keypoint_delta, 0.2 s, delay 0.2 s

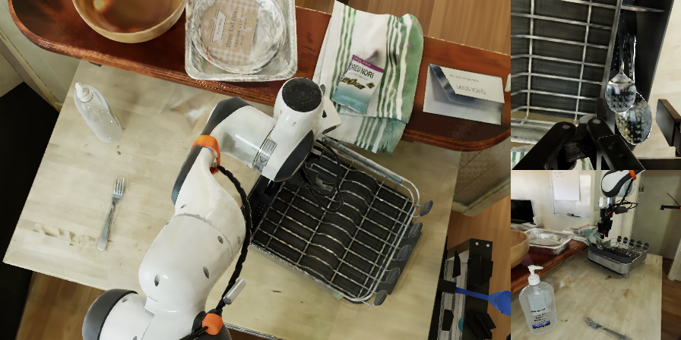R 77 1286 414, -2 100 0, -93 -1 37, 43. Camera 1518, 0 96 28, 100 0 0

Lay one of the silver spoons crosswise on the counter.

R503541507504499503494499503
